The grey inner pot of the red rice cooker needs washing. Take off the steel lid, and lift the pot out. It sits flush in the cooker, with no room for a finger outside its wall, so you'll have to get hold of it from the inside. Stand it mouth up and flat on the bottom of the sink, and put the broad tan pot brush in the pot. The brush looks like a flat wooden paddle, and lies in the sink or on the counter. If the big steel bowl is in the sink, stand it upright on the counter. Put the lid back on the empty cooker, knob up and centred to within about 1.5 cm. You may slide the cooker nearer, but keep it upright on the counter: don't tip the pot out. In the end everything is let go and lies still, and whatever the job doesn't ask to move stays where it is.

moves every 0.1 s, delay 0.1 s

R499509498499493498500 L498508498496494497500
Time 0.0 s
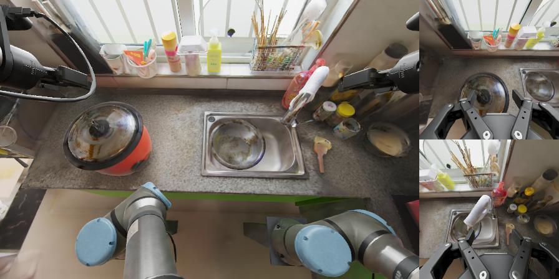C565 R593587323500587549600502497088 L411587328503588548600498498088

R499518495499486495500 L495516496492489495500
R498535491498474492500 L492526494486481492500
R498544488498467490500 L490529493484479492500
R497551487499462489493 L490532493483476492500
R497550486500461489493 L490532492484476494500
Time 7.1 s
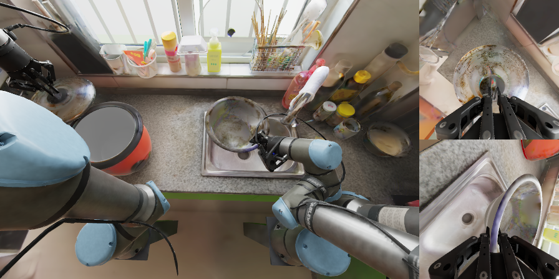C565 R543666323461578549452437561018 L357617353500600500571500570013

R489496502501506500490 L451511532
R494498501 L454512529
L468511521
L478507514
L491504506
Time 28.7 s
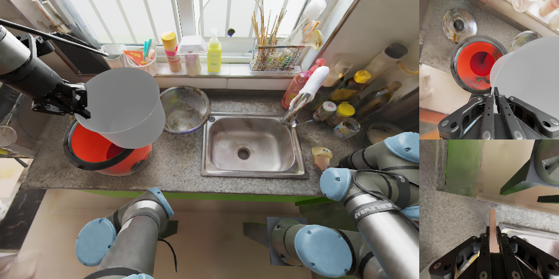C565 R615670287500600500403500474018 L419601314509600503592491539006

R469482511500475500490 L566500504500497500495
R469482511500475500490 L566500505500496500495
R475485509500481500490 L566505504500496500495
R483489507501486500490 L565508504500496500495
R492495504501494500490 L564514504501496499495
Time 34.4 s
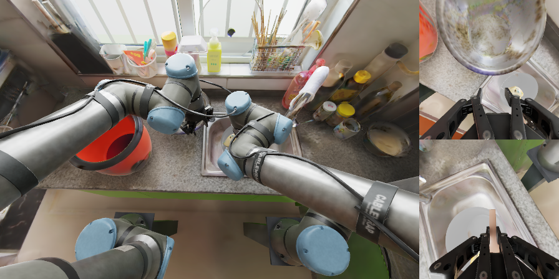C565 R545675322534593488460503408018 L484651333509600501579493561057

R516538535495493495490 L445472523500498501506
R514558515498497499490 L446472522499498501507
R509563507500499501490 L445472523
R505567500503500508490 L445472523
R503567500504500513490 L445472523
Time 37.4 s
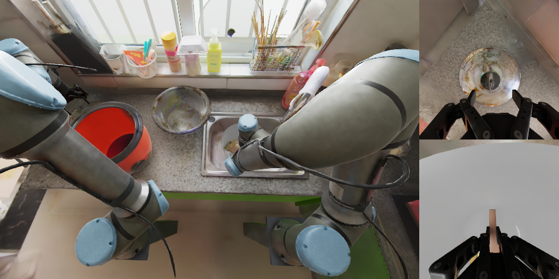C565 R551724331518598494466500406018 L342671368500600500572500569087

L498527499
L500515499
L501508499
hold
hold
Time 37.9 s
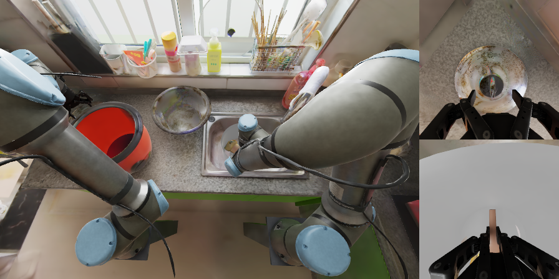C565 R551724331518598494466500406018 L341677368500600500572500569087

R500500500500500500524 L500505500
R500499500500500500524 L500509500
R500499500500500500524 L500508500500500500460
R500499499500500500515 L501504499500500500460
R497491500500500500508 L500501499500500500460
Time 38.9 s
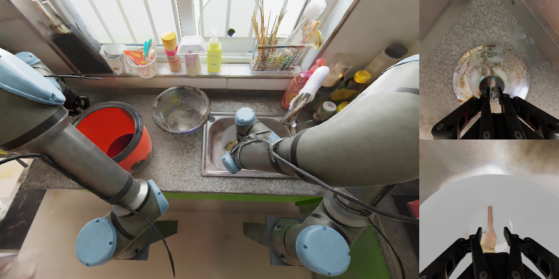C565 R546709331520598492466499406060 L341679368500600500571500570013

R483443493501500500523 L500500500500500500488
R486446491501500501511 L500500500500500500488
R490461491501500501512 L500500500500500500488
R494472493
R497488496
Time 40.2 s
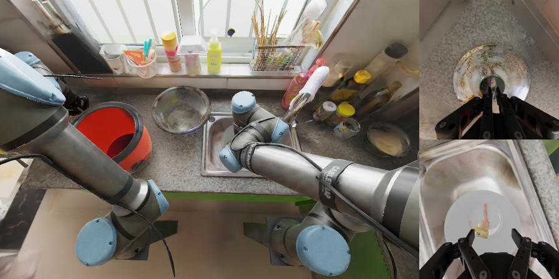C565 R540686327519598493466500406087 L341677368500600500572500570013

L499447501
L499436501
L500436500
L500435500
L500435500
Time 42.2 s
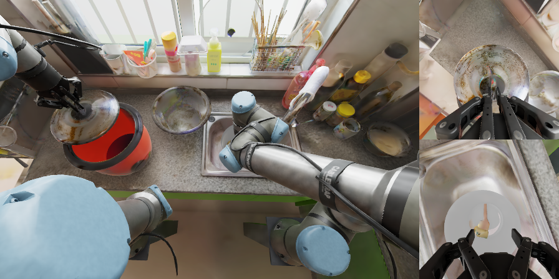C565 R540686327519598493466500406087 L391618330500600500572500570013

L536499469
L522507481
L513510488
L504515496
L503515498
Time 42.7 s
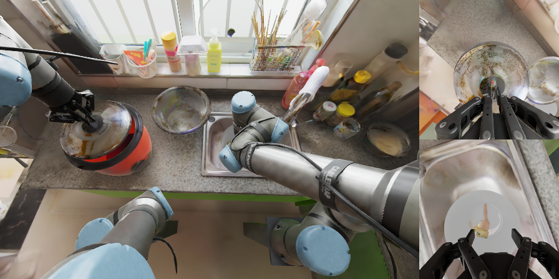C565 R540686327519598493466500406087 L401621320500600500572500570013

L502515500
L501514500
L501509500
L500504500
hold
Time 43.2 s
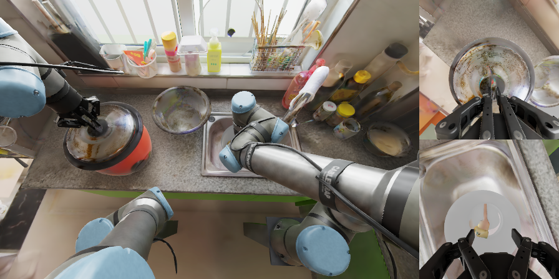C565 R540686327519598493466500406087 L401626320500600500572500570013

hold
L500500500500500500533
L500500500500500500533
L500500500500500500533
L500499500500500500523
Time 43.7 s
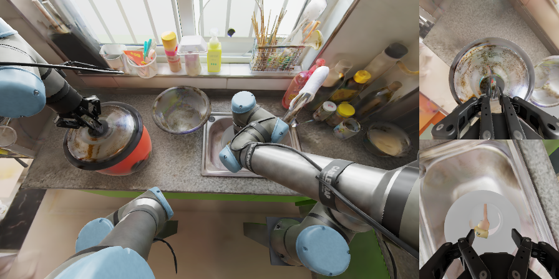C565 R540686327519598493466500406087 L401626320500600500572500570040

L500491500500500500519
L500483500500500500508
L500469500500500500524
L500461500500500500517
L500455501500500500530
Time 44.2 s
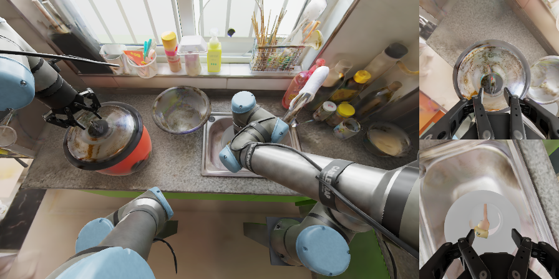C565 R540686327519598493466500406087 L401614320500600500572500570066

L500457501500500500521
L500469500500500500519
L501480500500500500510
L500492500500500500505
L500496500
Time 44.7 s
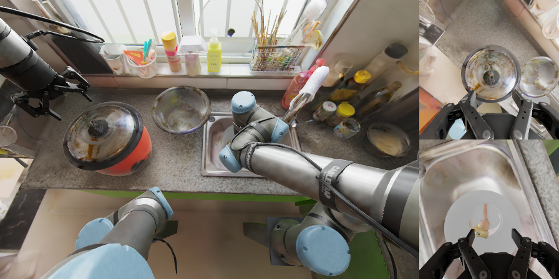C565 R540686327519598493466500406087 L401603320500600500572500570088

hold
hold
hold
hold
hold
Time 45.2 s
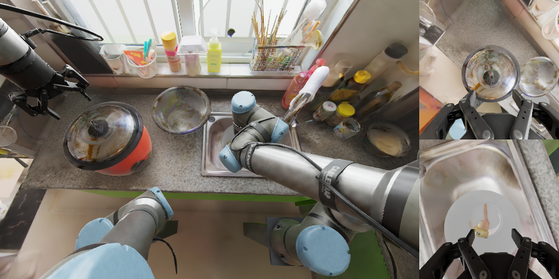C565 R540686327519598493466500406087 L401603320500600500572500570088

hold
hold
hold
hold
hold
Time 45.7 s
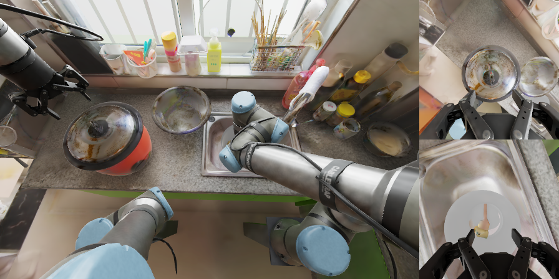C565 R540686327519598493466500406087 L401603320500600500572500570088

hold
hold
hold
hold
hold
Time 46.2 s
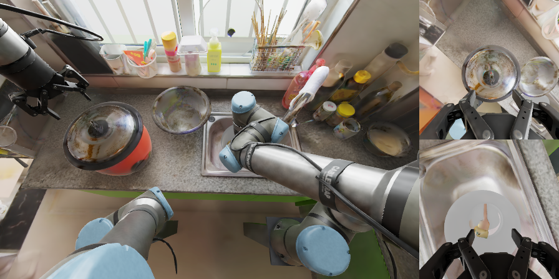C565 R540686327519598493466500406087 L401603320500600500572500570088

done
